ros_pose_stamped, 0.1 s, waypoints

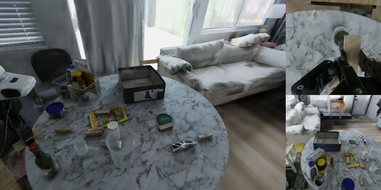R 246 -69 203, 1 0 -100, -6 100 0, 25. Camera 225 -511 567, 67 46 -58, 57 -82 2
pose: {position: {x: 0.2456, y: -0.0690, z: 0.2035}, orientation: {x: -0.029, y: 1.000, z: -0.001, w: 0.005}}
gripper: {position: 0.0249}

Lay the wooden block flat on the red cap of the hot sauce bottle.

pose: {position: {x: 0.2702, y: -0.0518, z: 0.2435}, orientation: {x: -0.093, y: 0.996, z: 0.000, w: 0.001}}
gripper: {position: 0.0000}
